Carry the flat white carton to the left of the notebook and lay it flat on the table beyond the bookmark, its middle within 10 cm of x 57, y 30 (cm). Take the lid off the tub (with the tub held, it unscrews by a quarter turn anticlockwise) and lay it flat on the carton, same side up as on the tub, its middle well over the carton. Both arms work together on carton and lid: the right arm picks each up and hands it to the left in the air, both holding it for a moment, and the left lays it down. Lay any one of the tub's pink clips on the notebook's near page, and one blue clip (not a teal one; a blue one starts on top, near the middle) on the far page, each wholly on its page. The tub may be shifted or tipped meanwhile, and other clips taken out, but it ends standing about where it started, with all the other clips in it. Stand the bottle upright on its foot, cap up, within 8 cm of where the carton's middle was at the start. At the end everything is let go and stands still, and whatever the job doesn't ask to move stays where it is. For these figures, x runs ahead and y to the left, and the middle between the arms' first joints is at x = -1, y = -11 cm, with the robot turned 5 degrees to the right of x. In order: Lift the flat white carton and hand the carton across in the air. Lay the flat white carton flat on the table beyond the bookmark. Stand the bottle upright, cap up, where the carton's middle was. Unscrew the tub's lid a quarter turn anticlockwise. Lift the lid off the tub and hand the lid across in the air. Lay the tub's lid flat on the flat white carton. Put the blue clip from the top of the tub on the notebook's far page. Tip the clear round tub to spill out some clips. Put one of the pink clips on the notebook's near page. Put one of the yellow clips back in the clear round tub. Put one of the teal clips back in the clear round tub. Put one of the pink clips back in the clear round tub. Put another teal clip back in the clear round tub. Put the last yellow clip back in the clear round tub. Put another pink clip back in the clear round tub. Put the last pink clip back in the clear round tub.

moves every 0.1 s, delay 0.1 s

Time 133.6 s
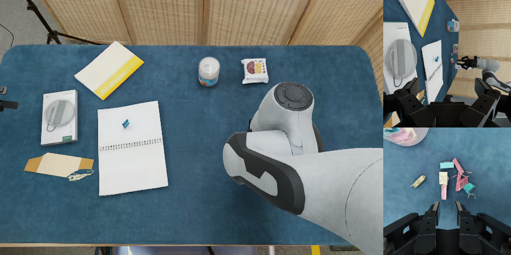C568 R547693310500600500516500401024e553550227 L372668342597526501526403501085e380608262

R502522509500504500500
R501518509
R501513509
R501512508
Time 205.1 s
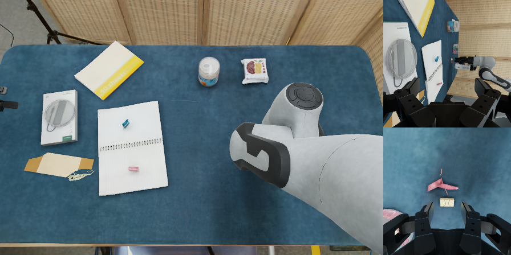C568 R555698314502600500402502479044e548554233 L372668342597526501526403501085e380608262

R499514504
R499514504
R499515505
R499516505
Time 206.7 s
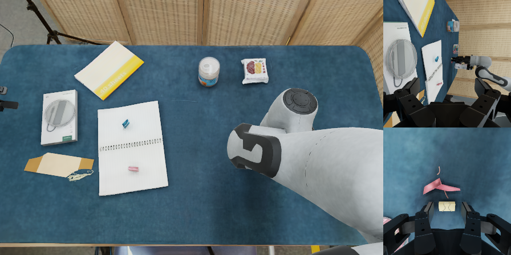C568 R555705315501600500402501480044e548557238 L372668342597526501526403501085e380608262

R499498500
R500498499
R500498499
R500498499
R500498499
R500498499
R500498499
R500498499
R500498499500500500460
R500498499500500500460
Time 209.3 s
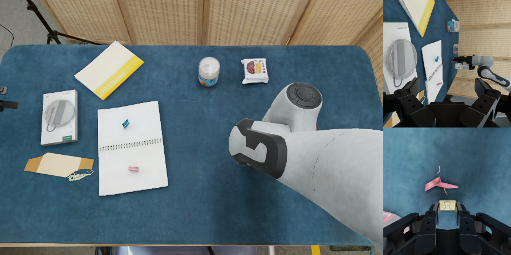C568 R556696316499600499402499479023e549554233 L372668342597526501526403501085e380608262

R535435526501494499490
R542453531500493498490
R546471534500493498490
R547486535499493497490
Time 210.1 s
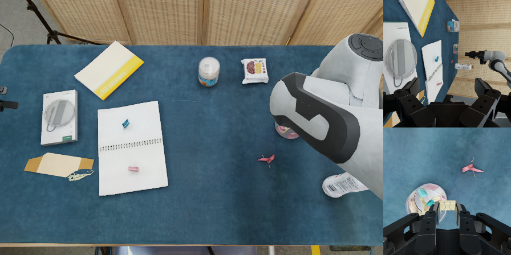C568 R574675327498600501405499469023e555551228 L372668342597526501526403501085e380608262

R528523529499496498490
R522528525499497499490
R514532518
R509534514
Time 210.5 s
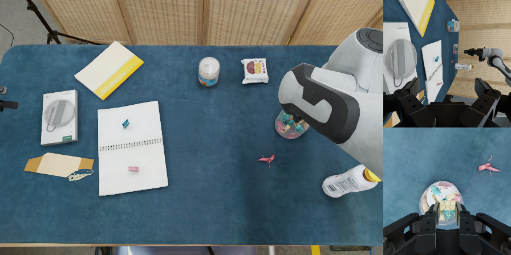C568 R581680331499600499406499466023e556554234 L372668342597526501526403501085e380608262

R505532511
R504529511
R503525511
R503519511
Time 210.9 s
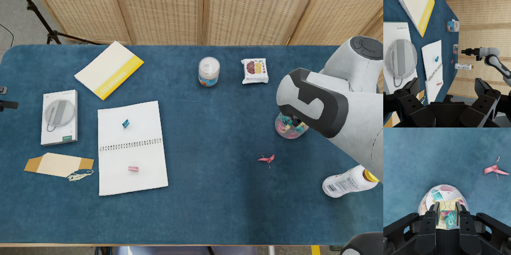C568 R582686331500600498406499465023e556557238 L372668342597526501526403501085e380608262

R503518511
R503517510
R503518509
R503519509
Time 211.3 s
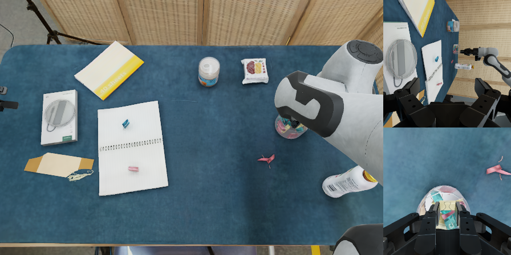C568 R582688331500600498406499465023e556558240 L372668342597526501526403501085e380608262

R503520508
R503517508
R503514508
R502512508
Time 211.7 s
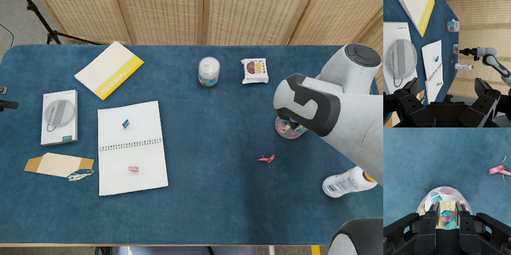C568 R582691331500600498406499465023e556559241 L372668342597526501526403501085e380608262

R502510509
R502509507
R501507506
R501504505
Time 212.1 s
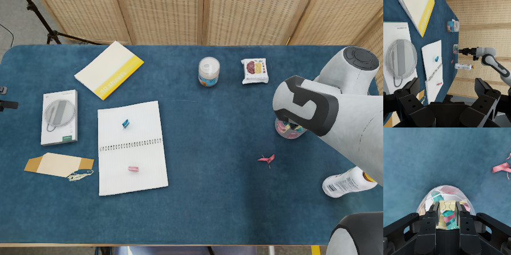C568 R583693332500600500406500465023e556560242 L372668342597526501526403501085e380608262

R500501504
R500498504
R500498502
hold
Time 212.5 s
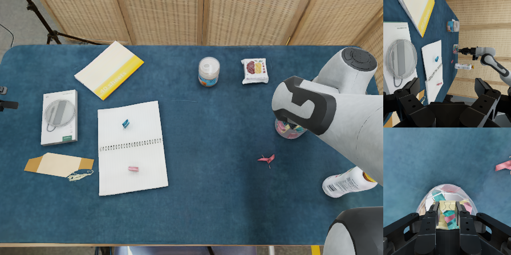C568 R583693333500600500406500465023e556560243 L372668342597526501526403501085e380608262

hold
hold
hold
hold
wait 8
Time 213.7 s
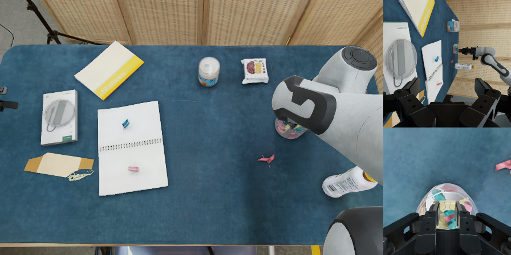C568 R583693333500600500406500465023e556560243 L372668342597526501526403501085e380608262

hold
R500499500500500500514
R500499500500500500507
R500499500500500500507
hold
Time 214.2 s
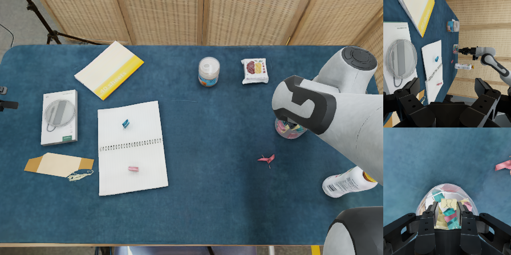C568 R583694333500600500406500465030e556560243 L372668342597526501526403501085e380608262

hold
hold
hold
hold
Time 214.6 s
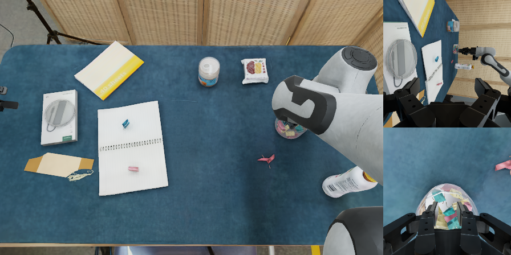C568 R583694333500600500406500465030e557560242 L372668342597526501526403501085e380608262

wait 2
R500479499
R500459499
R497455495500492500500
R495457491501485499500
R493470486500478498500
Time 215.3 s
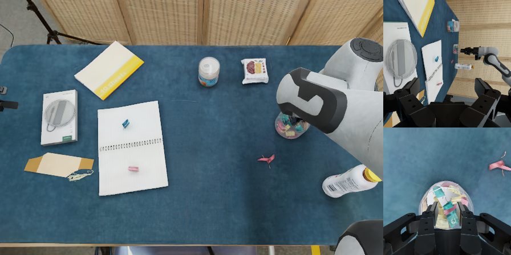C568 R582684333498600500408498461030e557557239 L372668342597526501526403501085e380608262

R492482482500474498500
R489491479500472497500
R488495478500471498500
R487495477500471498500
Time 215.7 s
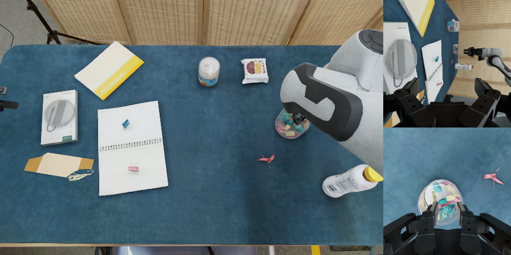C568 R580679330498600500421498439030e557553233 L372668342597526501526403501085e380608262

R487494478500471498500
R488494478501471498500
R488494478501472498500
R489496477502472498500
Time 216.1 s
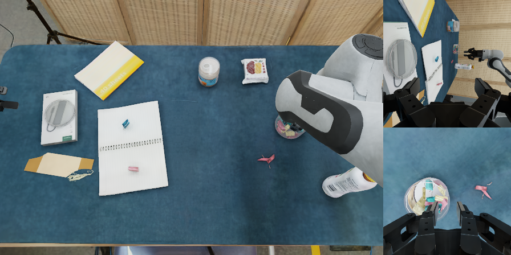C568 R576678326498600498441497420030e557551229 L372668342597526501526403501085e380608262

R490497477502471498500
R490498478502471498516
R491499480503471498516
R491500481503471498513
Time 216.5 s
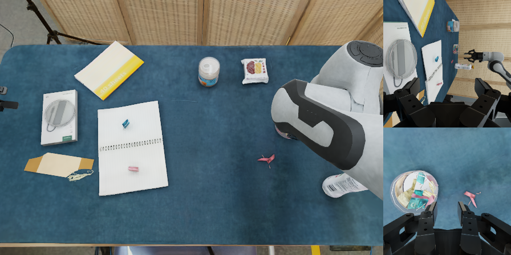C568 R572677320497600497465497406041e557549225 L372668342597526501526403501085e380608262

R491501482503471497500
R492503482503471497500
R492503483503471498500
R493504484503471498500
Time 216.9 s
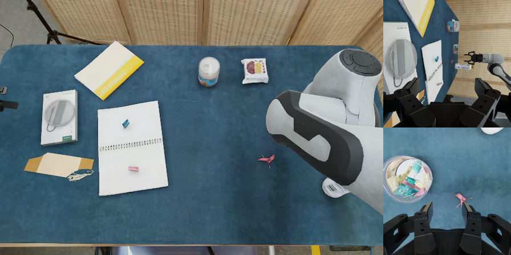C568 R569678316498600497493497400046e557548222 L372668342597526501526403501085e380608262

R494505485504472498500
R495506486504472498500
R496507487503471498500
R496508488503471498500
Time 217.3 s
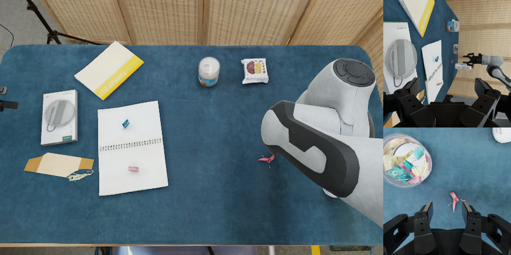C568 R566680313498600497520498402046e557547221 L372668342597526501526403501085e380608262

R497508490503471498500
R497509491503471498500
R498510492503471498500
R498518492503475498500
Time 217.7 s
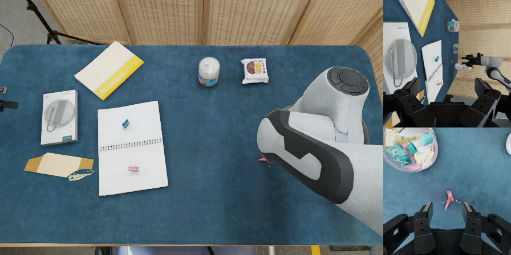C568 R564683310498600497546498411046e557547221 L372668342597526501526403501085e380608262

R499526493503478498500
R500535494503485498500
R500540497503491498500
R501537499502495498500
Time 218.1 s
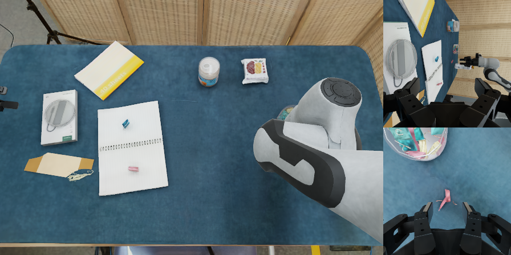C568 R564689308498600498560499420046e556548223 L372668342597526501526403501085e380608262

R501533501502497498500
R500528503502498499500
R500520504
R500518504
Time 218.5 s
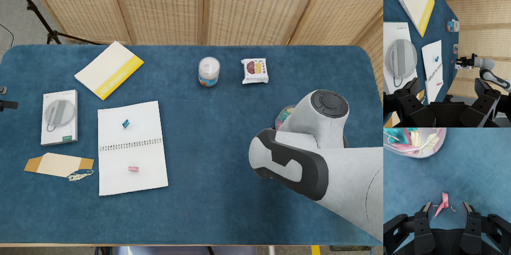C568 R564697307499600498562498421046e556551229 L372668342597526501526403501085e380608262

R500516505
R499515505
R499515505
R498516505
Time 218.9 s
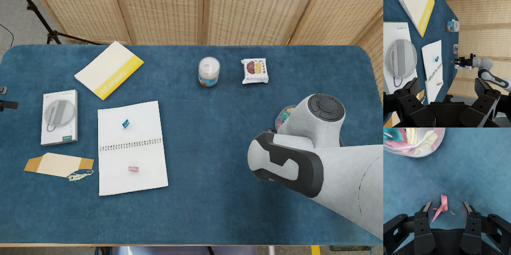C568 R564700307500600498562498421046e556552231 L372668342597526501526403501085e380608262

R498516506
R499515506
R499512506
R499509507
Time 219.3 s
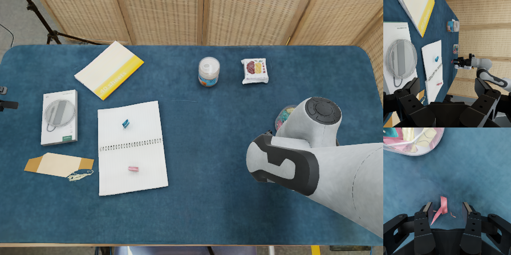C568 R564702306500600498562498422046e556553233 L372668342597526501526403501085e380608262

R499506507
R498505507
R498505507
R498505507
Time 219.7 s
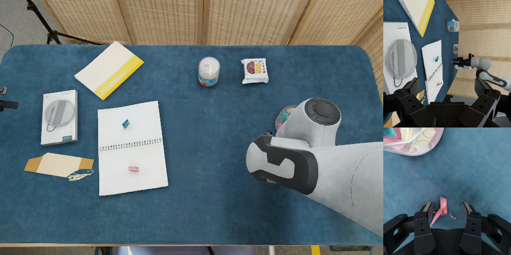C568 R564703307500600498562499422046e556554234 L372668342597526501526403501085e380608262

R499505506
R499504504
R500503502
hold
